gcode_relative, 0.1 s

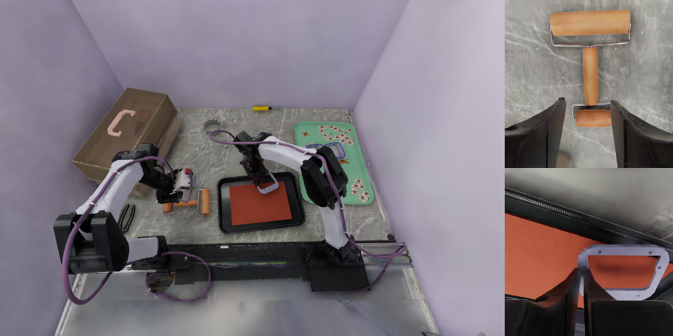R 285 -35 47, 8 6 -100, 44 -90 -2, 7. L 209 256 112, 2 -53 -85, -100 -6 1, 46. Camera -120 9 862, 50 -3 -86, -2 -100 2

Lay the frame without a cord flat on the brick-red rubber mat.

T1 G91 G1 X-11.0 Y4.0 Z-4.0 A0.0 B-0.6 C-5.3 S0.0
T2 G91 G1 X0.0 Y0.0 Z0.0 A0.0 B0.0 C0.0 S45.7
